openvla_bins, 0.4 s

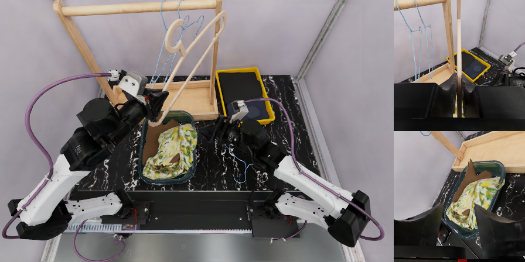R 37 -6 786, -69 -48 53, 64 -6 77, 58. L -94 -108 606, 59 -73 35, 81 50 -30, 7. Camera 966, -2 -50 -86

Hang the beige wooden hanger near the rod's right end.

99 127 106 128 106 167 175 128 128 128 128 128 128 0
